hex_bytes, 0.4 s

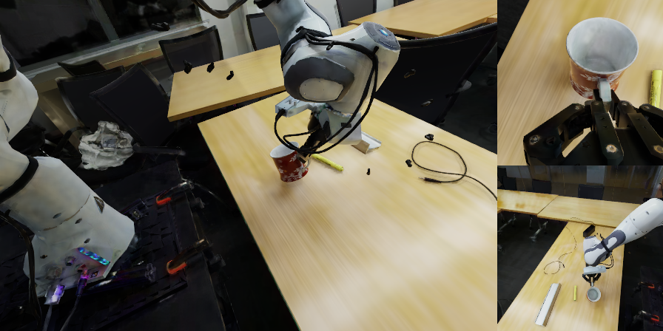R 85 436 488, -31 91 28, 69 1 72, 13. Camera 558, -12 67 74, 99 17 0

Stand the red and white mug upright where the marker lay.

7D782890982FA927BCFEE
